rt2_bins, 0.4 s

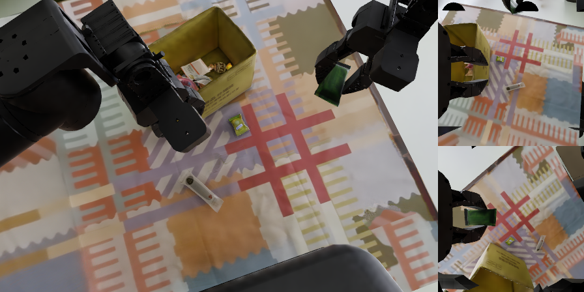R 374 -308 163, -2 19 -98, 64 76 14, 44. L 383 -12 190, 2 -22 -98, -25 94 -22, 39. Camera 151 2 793, 27 -9 -96, -33 -94 0

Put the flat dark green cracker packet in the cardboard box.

0 184 207 144 143 112 115 154 77 131 77 149 142 163 163
